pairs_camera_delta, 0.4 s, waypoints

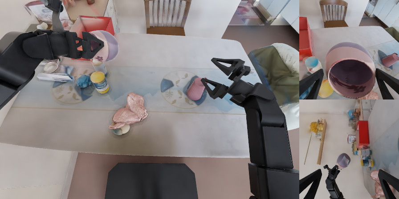R 211 -99 471, -73 -59 35, 1 51 86, 99. L -191 -183 429, 48 -38 79, 87 26 -41, 91. Base. Camera 573, 1 -50 -86

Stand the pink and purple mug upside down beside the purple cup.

R: position x=-49 y=+4 z=-3 rotation rx=+0.2 ry=+2.1 rz=+4.4 grip=+1 | L: position x=+136 y=+17 z=-4 rotation rx=+21.0 ry=+15.6 rz=+5.7 grip=-10 | base forward=+0 left=+0 turn_left=+0.0
